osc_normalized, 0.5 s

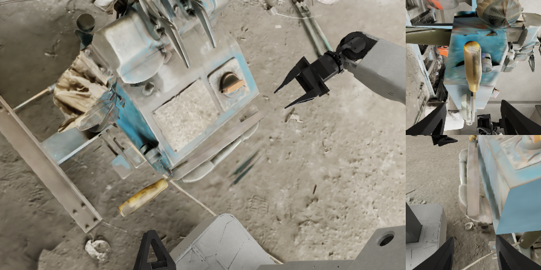R 371 -323 797, 8 92 -39, 100 -9 0, 42. L 338 129 768, 83 -55 1, 0 1 100, 56. Camera 402 275 1535, 3 -44 -90, -65 -69 32

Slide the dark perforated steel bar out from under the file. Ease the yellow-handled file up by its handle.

[0.012, 0.177, -0.049, 0.007, -0.002, -0.001, 0.05, 0.206, -0.116, -0.001, 0.001, -0.002, -0.002, -0.24]
